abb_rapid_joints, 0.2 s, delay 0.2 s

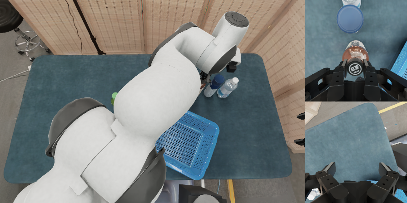R joints -25 -26 -8 -143 -4 118 32, 336 -477 298, 0 0 -100, -95 30 0, 85. L joints -43 35 6 -83 -4 119 10, 570 -182 188, 1 0 -100, -100 0 -1, 28. Camera 178 14 850, 36 3 -93, 10 -100 1
T_ROB_R: MoveAbsJ [-25.4,-25.6,-8.1,-143.4,-4.2,117.9,32.2], vmax, fine, tool0;
T_ROB_R: g_MoveTo 84.8;
T_ROB_L: MoveAbsJ [-42.6,35.2,6.5,-83.4,-4.0,118.5,9.9], vmax, fine, tool0;
T_ROB_L: g_MoveTo 28.0;

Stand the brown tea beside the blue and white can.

T_ROB_R: g_MoveTo 85.0;
T_ROB_L: MoveAbsJ [-42.5,35.3,6.3,-83.0,-4.2,117.9,10.0], vmax, fine, tool0;
T_ROB_L: g_MoveTo 43.0;
